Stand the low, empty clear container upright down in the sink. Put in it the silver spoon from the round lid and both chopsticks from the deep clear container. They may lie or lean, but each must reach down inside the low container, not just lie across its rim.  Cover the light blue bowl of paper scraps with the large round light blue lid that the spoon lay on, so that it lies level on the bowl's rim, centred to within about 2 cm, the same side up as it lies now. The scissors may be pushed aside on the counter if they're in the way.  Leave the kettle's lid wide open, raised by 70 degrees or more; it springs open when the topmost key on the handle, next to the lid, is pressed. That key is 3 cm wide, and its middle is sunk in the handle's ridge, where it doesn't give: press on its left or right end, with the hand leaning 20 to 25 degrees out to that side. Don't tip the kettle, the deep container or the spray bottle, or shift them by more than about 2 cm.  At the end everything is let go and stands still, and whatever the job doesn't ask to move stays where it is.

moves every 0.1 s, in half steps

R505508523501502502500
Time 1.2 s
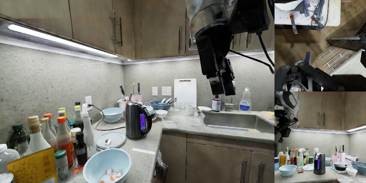C508 R554516314506594468421485440088e640453259

R510514548503506501500
R519528594504512502500
R526540632507516503500
R534552660508518505500
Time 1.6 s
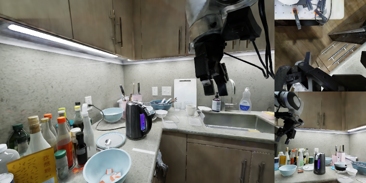C508 R556519326503595470418485445088e637451262

R535558673508518505500
R536558675507518503500
R535558677507518503500
R534552679507518503500
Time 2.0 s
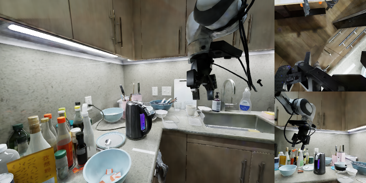C508 R561528350497596473413485454088e630448270

R531548682507518503500
R532548684508518502500
R532548687508518502500
R533550688508518502500
